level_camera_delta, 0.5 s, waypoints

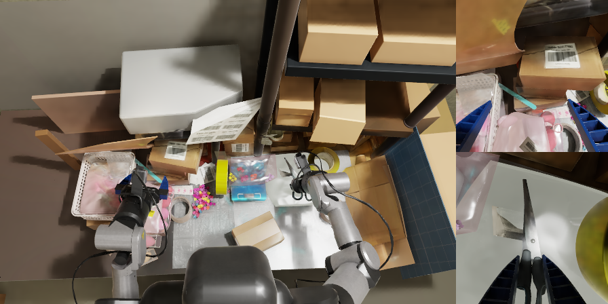R 282 1344 445, -14 92 37, 93 0 36, 30. L -266 1115 380, 7 58 81, 99 3 -11, 102. Camera 1369, 0 92 39, 100 0 0

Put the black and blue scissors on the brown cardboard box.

R471393460499467500470
